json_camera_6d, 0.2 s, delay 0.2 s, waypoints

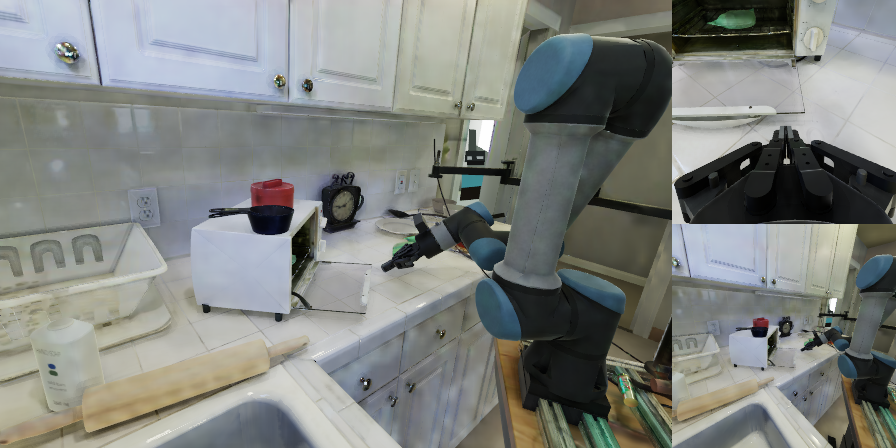R 151 121 947, -81 51 29, 16 -29 94, 1. Camera 440, 5 -95 -30
{"arm": {"position": [0.151, 0.121, 0.947], "rotation": [-0.566, -0.811, -0.149, 0.163, -0.287, 0.944], "gripper": 0.001}}

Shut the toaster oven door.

{"arm": {"position": [0.138, 0.140, 0.955], "rotation": [-0.563, -0.811, -0.158, 0.162, -0.295, 0.942], "gripper": 0.000}}
